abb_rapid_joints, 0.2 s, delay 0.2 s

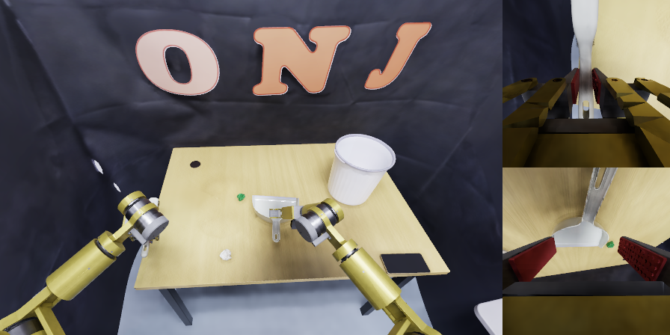R joints -81 110 -123 81 -20 -65 31, 592 -130 147, 54 21 -82, -13 98 17, 83. L joints -103 -89 132 -94 12 101 -46, 488 367 138, 24 25 -94, 14 -96 -23, 18. Torso joints 402. Base. Camera 58 -1 921, 71 0 -70, 0 -100 0
T_ROB_R: MoveAbsJ [-81.1,110.4,-122.7,80.7,-20.2,-65.0,31.1], vmax, fine, tool0;
T_ROB_R: g_MoveTo 83.0;
T_ROB_L: MoveAbsJ [-102.6,-89.4,132.3,-93.5,12.0,101.5,-45.6], vmax, fine, tool0;
T_ROB_L: g_MoveTo 18.1;
Set_torso [401.9];
Set_base [0.0,0.0,0.0];

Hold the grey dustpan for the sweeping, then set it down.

T_ROB_R: MoveAbsJ [-76.6,109.1,-135.7,72.4,-22.8,-70.8,50.9], vmax, fine, tool0;
T_ROB_L: g_MoveTo 0.0;
